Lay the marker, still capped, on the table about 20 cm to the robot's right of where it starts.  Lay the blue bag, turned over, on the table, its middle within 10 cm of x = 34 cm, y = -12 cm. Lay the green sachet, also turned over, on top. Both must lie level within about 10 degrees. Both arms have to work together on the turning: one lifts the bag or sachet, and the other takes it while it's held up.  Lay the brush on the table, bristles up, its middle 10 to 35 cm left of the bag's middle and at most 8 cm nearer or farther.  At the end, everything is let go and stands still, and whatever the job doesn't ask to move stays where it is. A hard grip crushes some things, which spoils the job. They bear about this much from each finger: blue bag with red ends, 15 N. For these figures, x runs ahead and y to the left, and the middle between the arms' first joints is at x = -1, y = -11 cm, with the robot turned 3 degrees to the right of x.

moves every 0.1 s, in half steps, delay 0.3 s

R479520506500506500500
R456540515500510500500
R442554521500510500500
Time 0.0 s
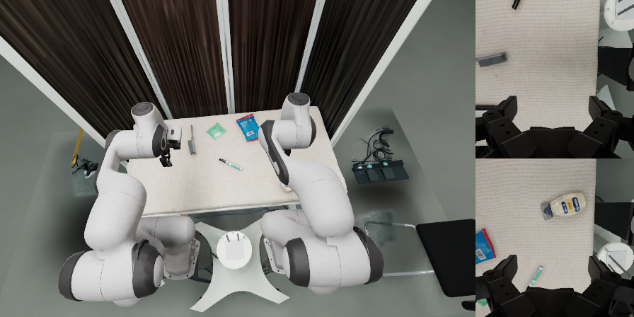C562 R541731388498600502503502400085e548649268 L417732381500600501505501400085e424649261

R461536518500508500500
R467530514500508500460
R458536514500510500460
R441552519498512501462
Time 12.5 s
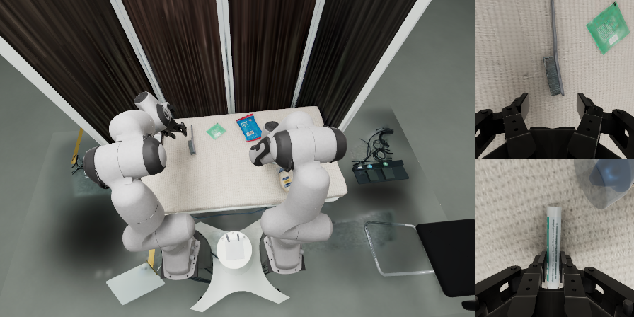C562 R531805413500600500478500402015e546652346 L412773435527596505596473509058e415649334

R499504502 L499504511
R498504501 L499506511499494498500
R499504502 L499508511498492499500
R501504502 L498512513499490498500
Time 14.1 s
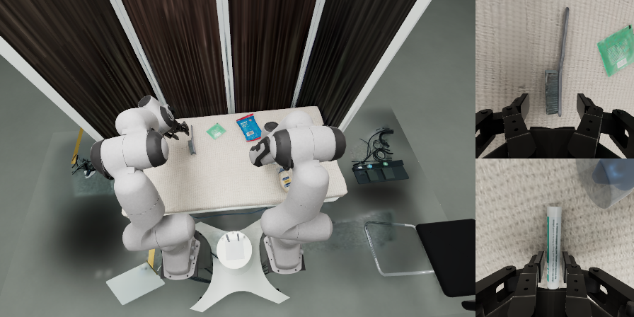C562 R530806413500600500478500402025e545653347 L413785440529596507592471525058e414655343

R499468498 L510540505
R499438498 L510528507
R501424496 L510530505
R501430496 L507526504
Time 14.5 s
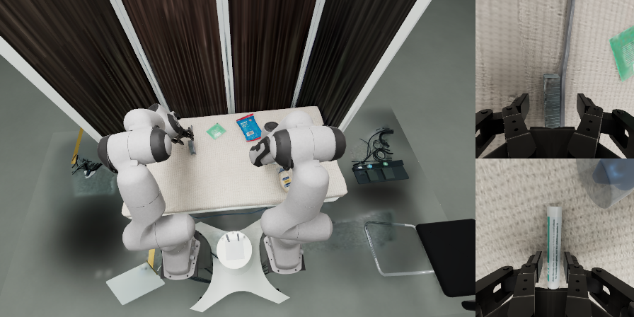C562 R530805413500600500478500402027e545652346 L416797440528596507592471525058e413660350

R499440496 L504514505
R499440498 L503502503
R499458496
R499488496 L502504499500500500460
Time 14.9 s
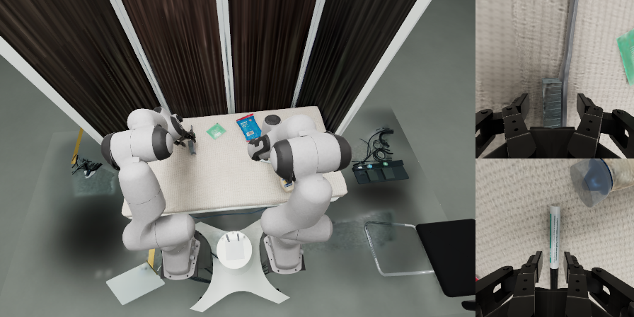C562 R531791413500600500478501403027e544646334 L418803441528596507592471525058e413663353

R499504498 L501504502500500500460
L501502502500500500460
L501502502500500500460
L501500502500500500466
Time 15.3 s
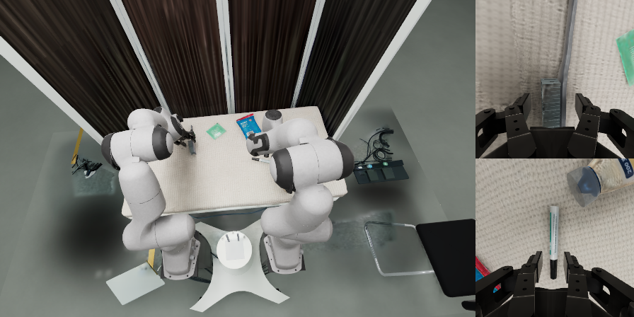C562 R530784413500600500478500403027e543644327 L418803441529596507592471525049e413663353

L501500502500500500470
L501486502500500500470
L501474502500500500470
L499476498
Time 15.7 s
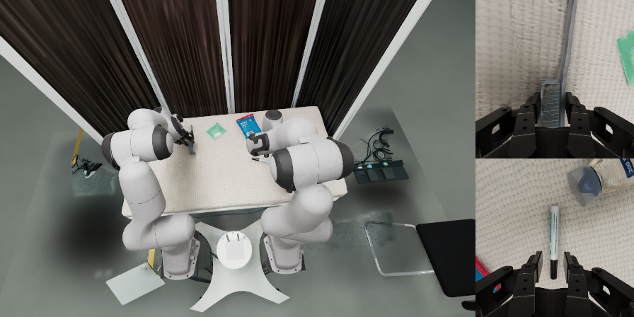C562 R530784413500600500478500402027e543644328 L418803441529596507592471525030e413663353

L499478496
L498484494
L499478498
L499476496
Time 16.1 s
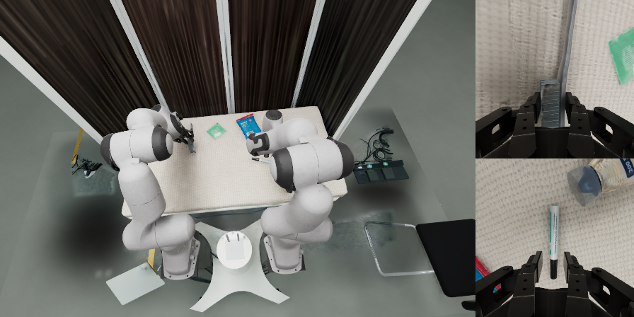C562 R530784413500600500478500402027e543644328 L419799442529595508592470525030e414661352

L499482496
L499486496
L499484498
L499486496
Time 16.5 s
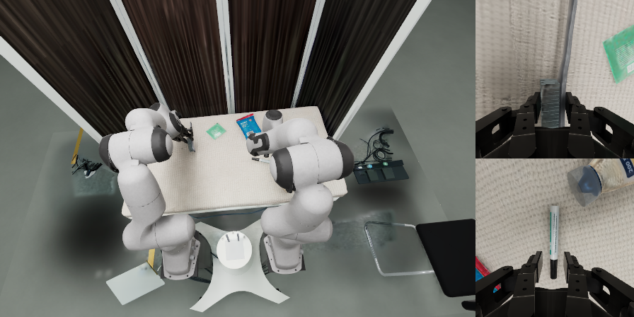C562 R530784413500600500478500402027e543644328 L419796442529595508592470525030e414660350

L499490496
L499496496
hold
hold
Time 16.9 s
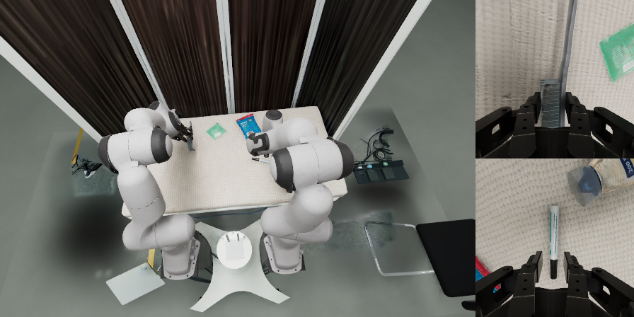C562 R530784413500600500478500402027e543644328 L419793442529595508592470525030e414659349

hold
hold
hold
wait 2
L502486479496498516490
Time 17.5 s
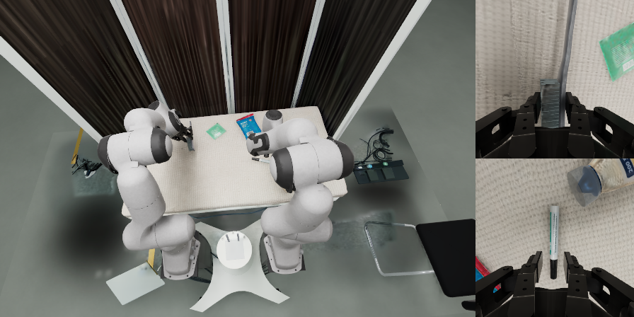C562 R530784413500600500478500402027e543644328 L418793441529596507592471525030e415658347

L503470460491496532490
L509460447490496543490
L508466450489496541490
L496480451488496539490
L497482453488498539490
L503482453490498538490
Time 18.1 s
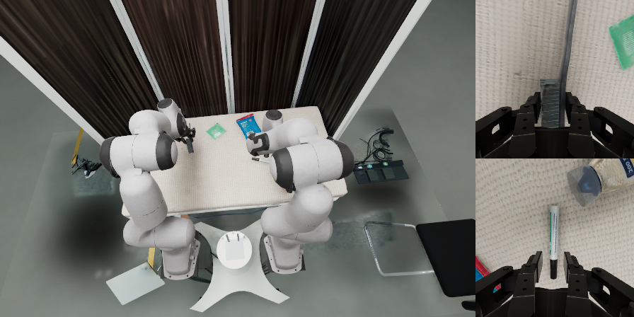C562 R530784413500600500478500402027e543644328 L420787434507600502596492528029e422653341

L505484453490496538490
L501492454490496538490
L501494454488496539490
L503498453488498539490
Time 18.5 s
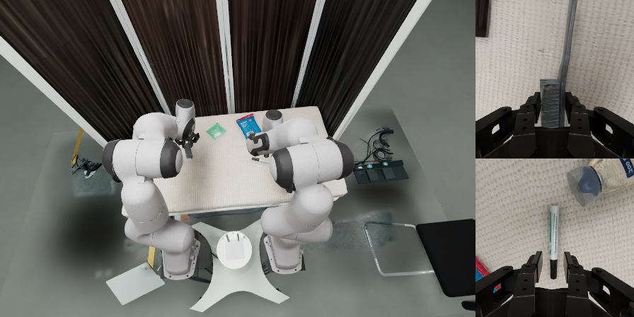C562 R530784413500600500478500402027e543644328 L420783423480598493593521529029e427650335

L506500457490498538490
L505508459490496538490
L504512457490496538490
L506522457488498539490
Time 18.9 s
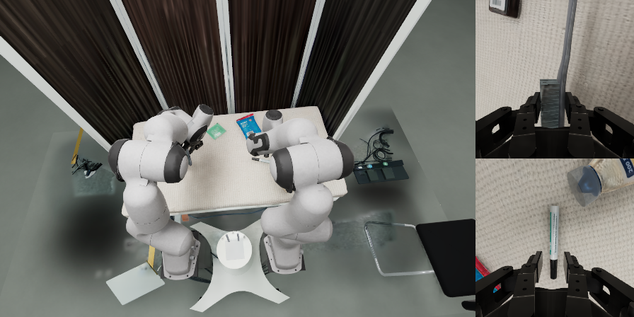C562 R530784413500600500478500402027e543644328 L420782413454587485583548528029e432650334

L508530456488498539490
L508542458490496536490
L508546462489496534490
L506530477494498521490
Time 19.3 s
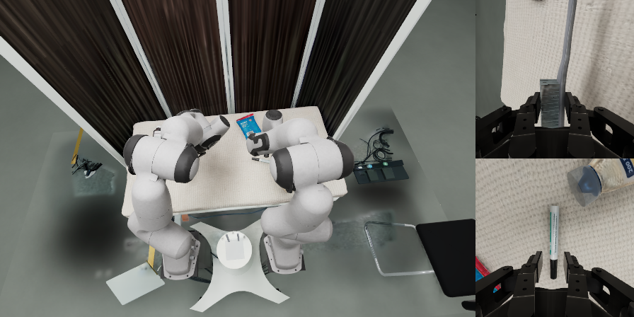C562 R530784413500600500478500402027e543644328 L421785403432570478565572526029e440654338

L505526488496500514490
L503526491497500509490
L500534485495498512490
L506530492498500507490
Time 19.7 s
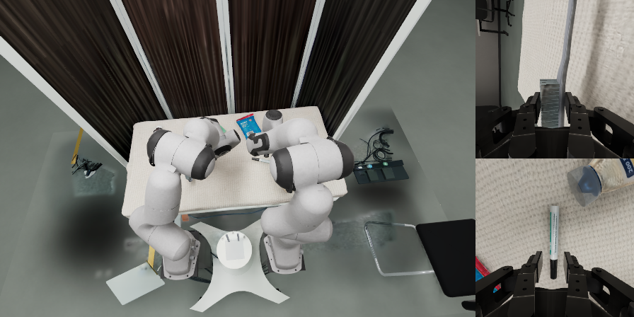C562 R530784413500600500478500402027e543644328 L422792396419553473548585522029e449662345

L506518498
L504514501
L501520498
L501524498
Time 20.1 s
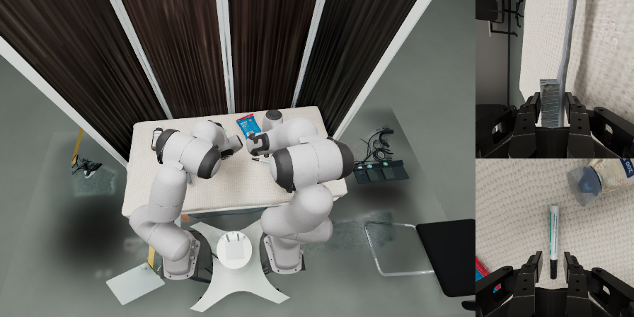C562 R530784413500600500478500402027e543644328 L422797394416547472542588521029e454668349

L504520499
L504518501
L504520499
L502516499
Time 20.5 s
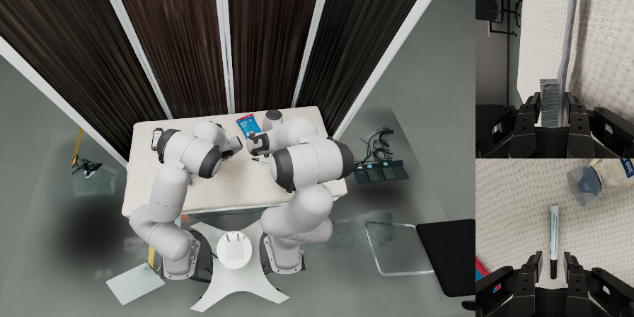C562 R530784413500600500478500402027e543644328 L422800393416547472542588521029e454669350

L502510499
L504504501
L504504499
L504504499
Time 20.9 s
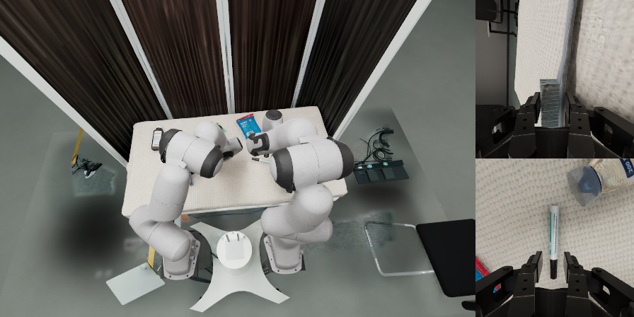C562 R530784413500600500478500402027e543644328 L422802393416547472542588521029e455671351

L501504498
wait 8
R500502523492512509500 L502500499498500501514
R499502546484524517500 L502496499498500501510
R499502567480528523532 L504496501500500500510
R498504565479526521532 L506492507
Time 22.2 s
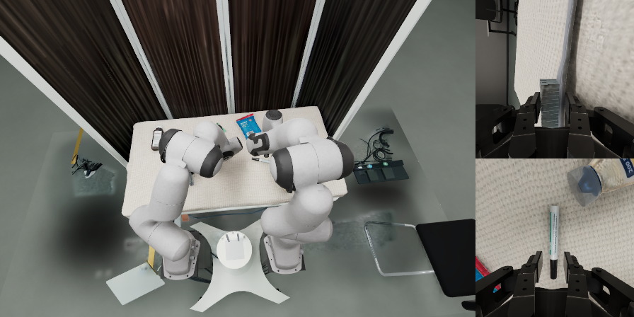C562 R530784413499600499476499403027e544644329 L422802393416547472543588521029e455671351

R494502556481526520529 L520494511
R494502558481528520520 L532492516
R497502561481528520511 L536480516
R499504561481528520500 L532468516
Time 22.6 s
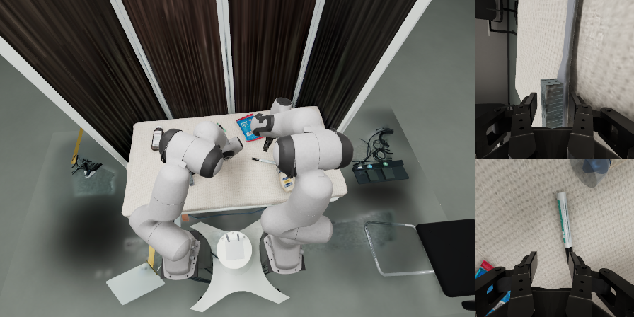C562 R530785424483598488459482411044e547649340 L423802393417547471543588520039e455671351

R498502557482526518500 L528446519500500500500
R498502549484522515500 L530432523501502498500
R499502538487516512500 L522436519
R499502538487518512500 L526452526502506491460
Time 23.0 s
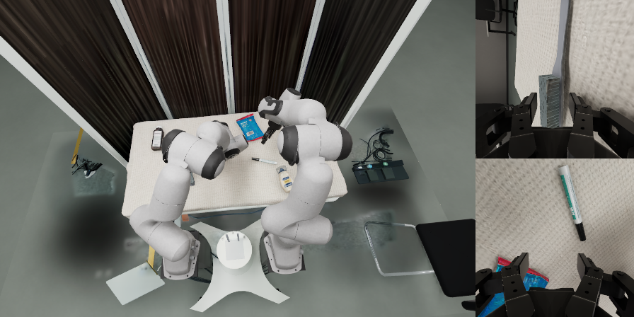C562 R529785436466592481446464424059e552656351 L431799396417548472544588520040e456671350

R500502542485520513500 L534464536499510484460
R502502541487518512500 L533462540501512481464
R502504541487518512500 L531460543501512481474
R499504540487520512500 L536472546502514479484
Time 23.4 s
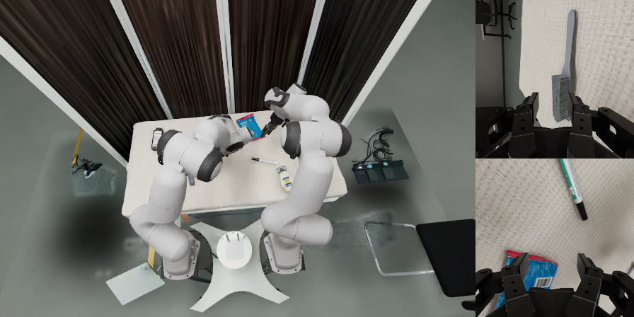C562 R529784443455587478440453435059e555662358 L436790400418551473547586519036e455666347

R499504540489518512500 L536478544502512479493
R502506541487518512500 L534474544500512479500
R500506542483522513500 L537478548500514477500
R499506540487518512500 L534484544503512480500
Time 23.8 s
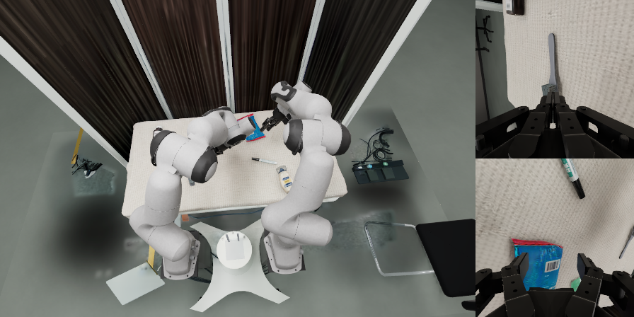C562 R528784452443579477437440450059e559670365 L446784410426565482564576512001e451662344

R502510541487518512500 L533486542500510479499
R498508542485520513500 L539490547500514477499
R499508540489518512500 L534490546502512479499
R501512539487518512500 L533494542501512481499
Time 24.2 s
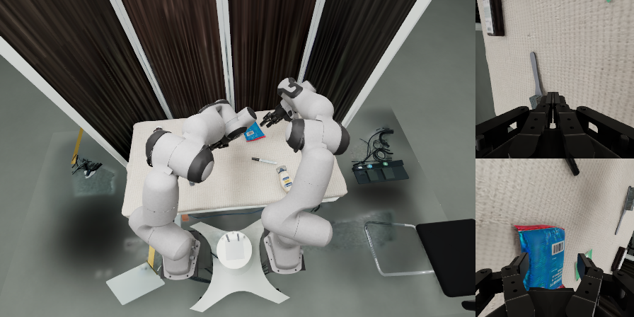C562 R528785460432571479438430465059e563678371 L454781419437577488577564506001e449660343

R499510540486520515500 L540498544500514477499
R499510540487516512500 L534494546500510479499
R504512526492512507500 L532494545500510479499
R499506517493508504500 L541498546500514477499
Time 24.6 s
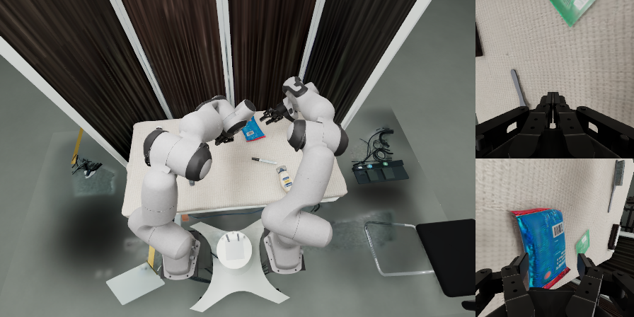C562 R528785468423562483441422481059e566686375 L463781429450586494586550497001e447660344

R498504513495508504500 L538498543503512480499
R500508508 L531500543501512481499
R502510501 L539502549499514475499
R500506500 L536502546500512477499
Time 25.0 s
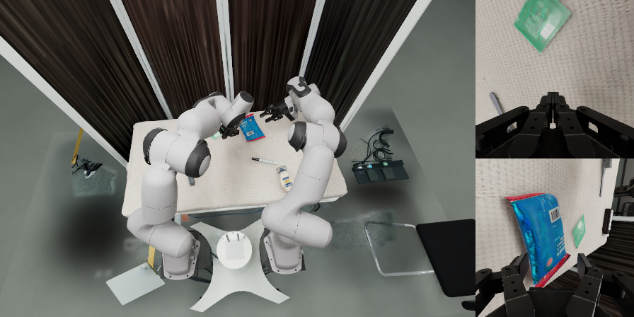C562 R528786473419557487444418489059e567692377 L470781437463593498593536490001e446662347

R500506500 L532506545499512482499
R502506499 L542506544500514479499
R502506499 L540504543500512479499
R502506499 L528508538501510481499
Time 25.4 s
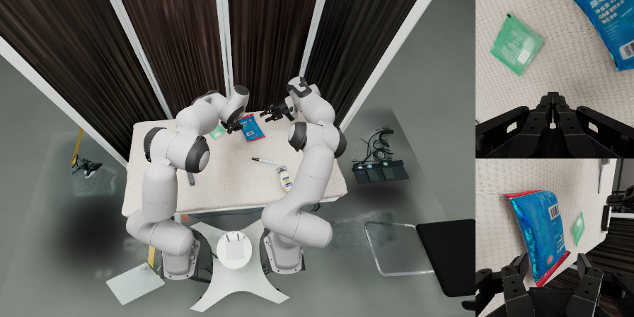C562 R528786474418555488446417491059e568693377 L479782447480598500596519480001e444666352

R500504500 L526508530500508485499
L527506529500508487499
L519504523499506490499
L512500519500506492499
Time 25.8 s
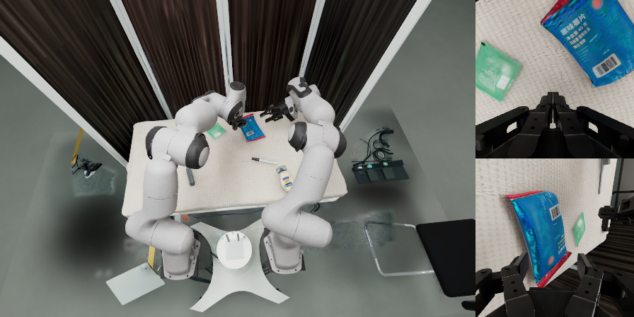C562 R528787474418555487445417491059e568694377 L486784454494600501596506472001e443670357

L506498513501504496499
L510500512501502496499
L509500510501504496499
L506500513499504496499
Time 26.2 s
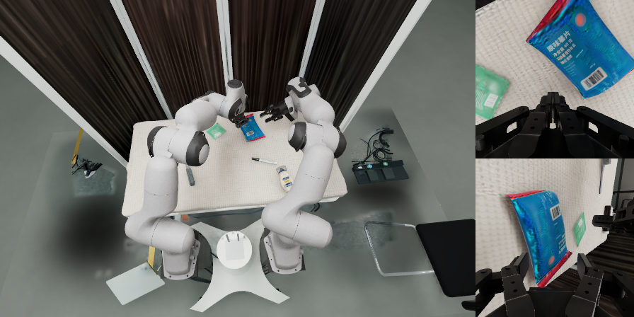C562 R528787474418556487445417492059e568694378 L491786460503600501595497468001e442675361

L506500513499502496499
L509500510499504496499
L504498505
L499496502
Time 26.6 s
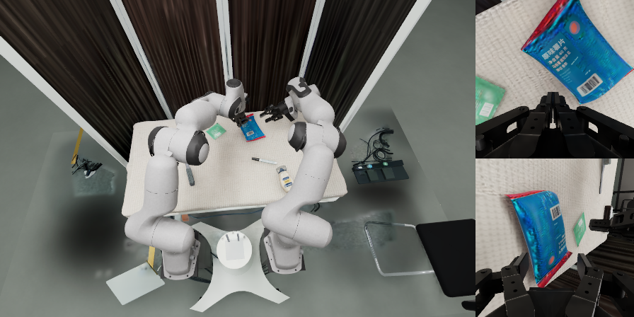C562 R528787474418556487445417492059e568694378 L493787462507600501594493466001e441677362

L496494501
L498496499
L498496499
L498496499
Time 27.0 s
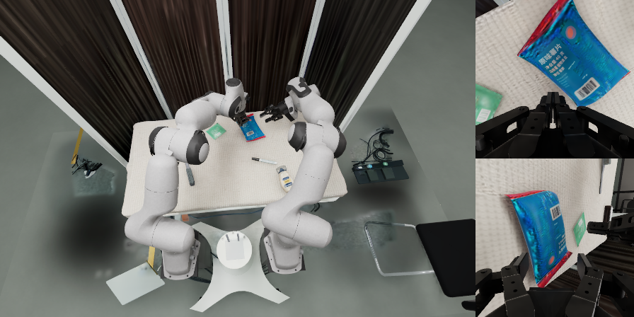C562 R528787474418556487445417492059e568694378 L494787463509600501593491464001e441678363

L498496499
L498496499
hold
hold
hold
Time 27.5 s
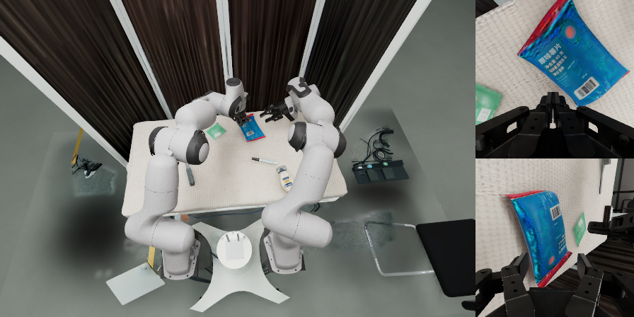C562 R528787474418556487445417492059e568694378 L494787463509600500593492464001e441678363

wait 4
R493524498 L507530502
R485546498500498500500 L513560502502498499499
R485544500 L514556504
R486534502 L510544505
R490524503 L504528505
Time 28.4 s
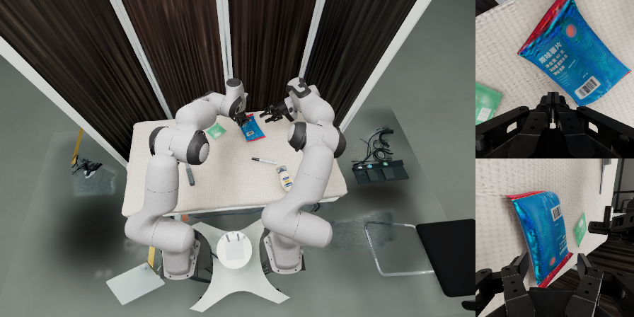C562 R527789473418556487445417492059e568694378 L494789463508600500593492464001e442679364

R485526498 L502532501
R481524499 L502536501
R475506499 L501516504
R470498498 L499506502
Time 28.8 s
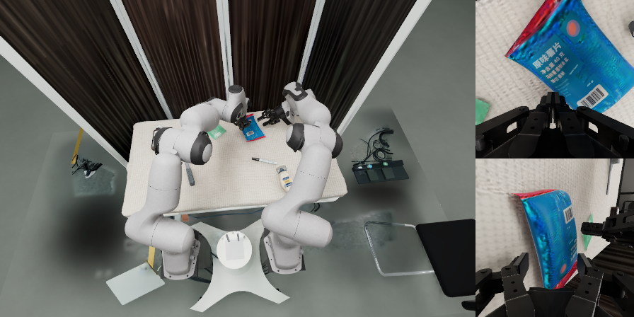C562 R524797473418556486445417491059e567698380 L496799463509600501593492465001e443683366

R463500494 L499508502
R463502494 L501508502
R465498494 L501506502
R469496494 L501506502
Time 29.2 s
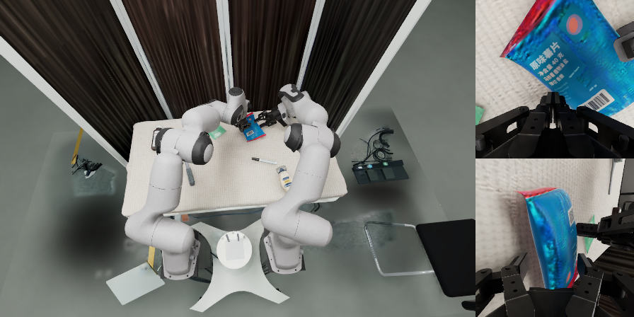C562 R518799472418556486445417491059e565699380 L496801463509600501593492465001e444685367

R478490496500500500475 L498494501
R487488498500500500475 L496482499
R498492499500500500479 L487458500
R500496500500502500488 L480442495
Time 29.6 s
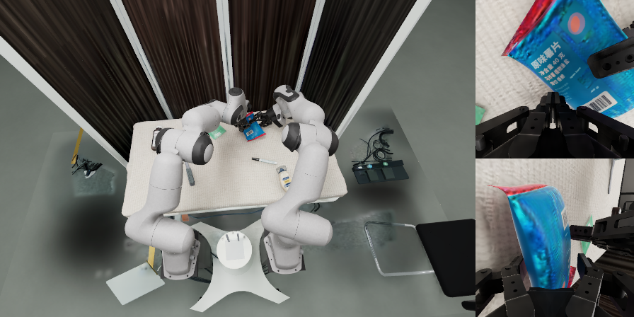C562 R512799471418556486445417491058e562697380 L495802463508600501593493465001e444685367

R500496500 L470436490
R500492500 L470446490
R500490500 L476462490
R500470500 L474456491
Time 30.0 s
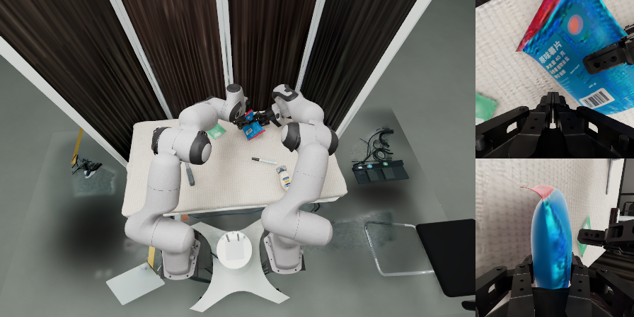C562 R511798471418556486445417491035e562696380 L493794463508600502593493465001e442681365

R500450500 L470444490
R499450498 L471446492
R501468498 L481466491
R499494498 L498494492
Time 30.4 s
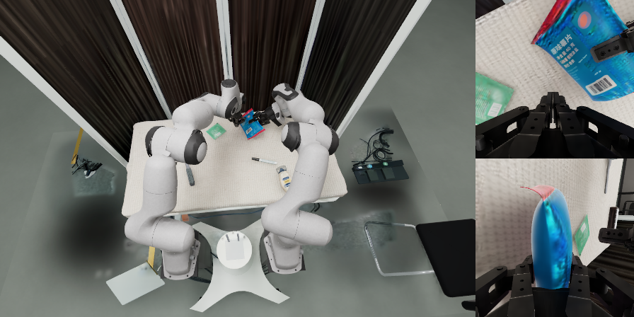C562 R511796471419556486444417491034e562694379 L488787462508600502593493465001e440676362

L503500495
L500494500
L499494498
L499496498
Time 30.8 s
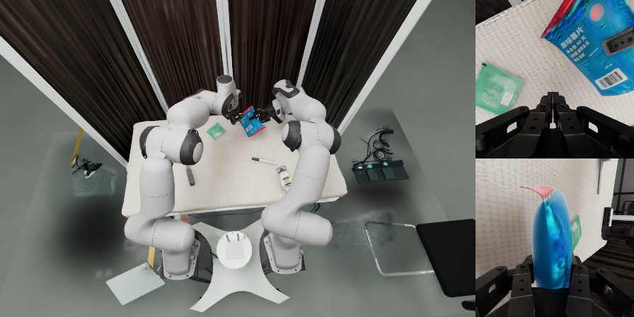C562 R511789471419557486444417491034e562690377 L484780461508600501593493465001e437671359

L499496498
L499496498
hold
hold
hold
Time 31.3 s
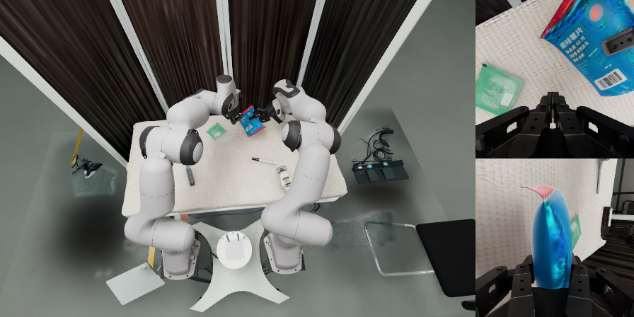C562 R511788471418556487445417491034e562690377 L484780462509600501593492465001e437671359

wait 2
R495480485516494506500 L494494485488492489499
R489460470530490510500 L485486469479486477499
R487450456534492511500 L474482462475484472499
R487456456536492510500 L474482462478484473499
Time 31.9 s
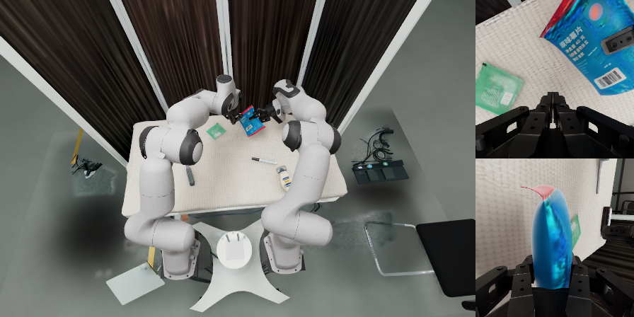C562 R510788471418556487446417489034e562688377 L484779461510599500594491466001e436670359

R486466458537492512500 L488488458476484474540
R486468460535490513500 L487490462476484474540
R488468460534490511500 L479488464478484473540
R487468462536492510500 L479488463478484473540
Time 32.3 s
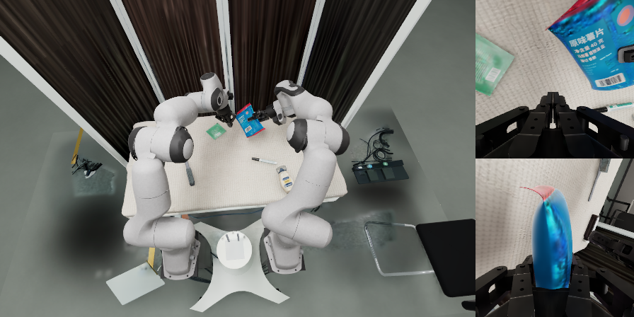C562 R508778463414551494454419464034e564677370 L480776453529595486593468481003e429668358

R486474460536492510500 L482490461478484473539
R486478458534492511500 L485492463476484474530
R486482460534490511500 L483494463476484474521
R486484460537490512500 L481494464478484473511
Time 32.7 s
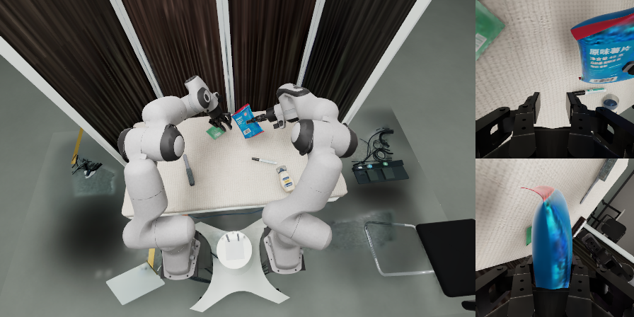C562 R505772456410544500465428440034e566669363 L476774445549583475586449500037e421666357

R486488458537490512500 L482494466478484473500
R488490460535490513500 L483496463477484471500
R488492458534490511500 L483496463477484471500
R486490460534490511500 L482498466476484474500
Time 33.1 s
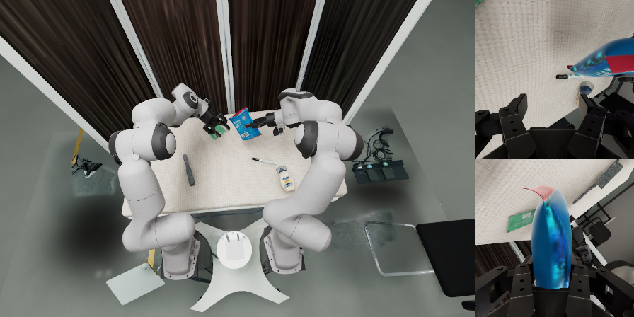C562 R502768448407536504476445420034e567664358 L472772438567567469574435520062e414666357

R486490458534492511500 L482496466476484474500
R486490458535490513500 L482494468478484473500
R488492460537490512500 L479496464478484473500
R488492460534490511500 L479498464476484474500
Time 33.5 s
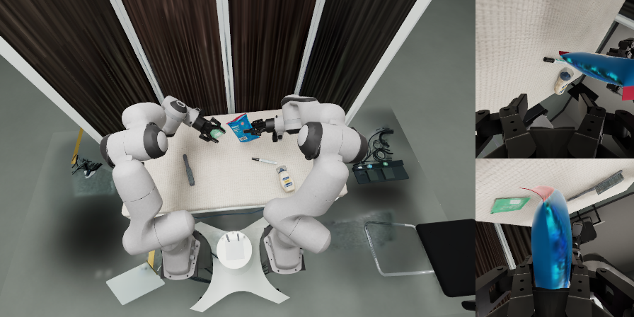C562 R500766440404527505486466407034e569662355 L468771430583546468556428540062e407667356

R486492460534490511500 L482496466476484474500
R486492458534490511500 L482496466478482473500
R486492460534490511500 L482496466478484473500
R488492460534490511500 L480496466476484474500
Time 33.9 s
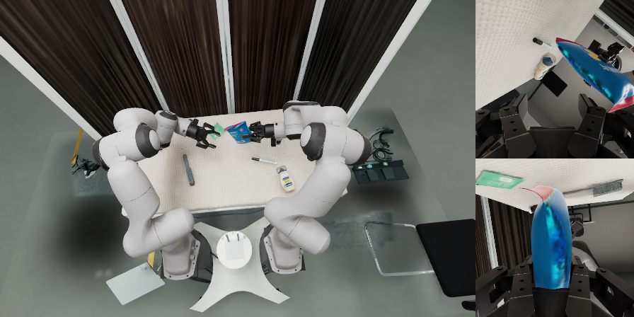C562 R498764433402518504494488401034e570662353 L464770423592527472539427556062e401669356

R486492460535490513500 L495496474476484476500
R488494458535490513500 L506494479478484475500
R489496462530490510500 L526490488481486478500
R491496469524492505500 L530492495485490484500
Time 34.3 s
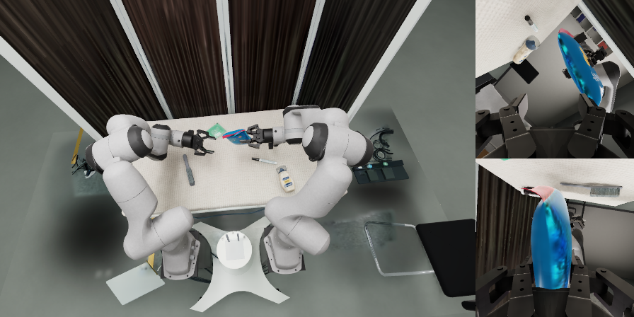C562 R495762425401510500502514401034e571661352 L460768416598504481517433572062e394671356

R492496479520494505500 L527494500488492489500
R494498481514494504500 L519496501491496492500
R497500484509496503500 L515498502491496492500
R499500488509496502500 L513498502494496493500
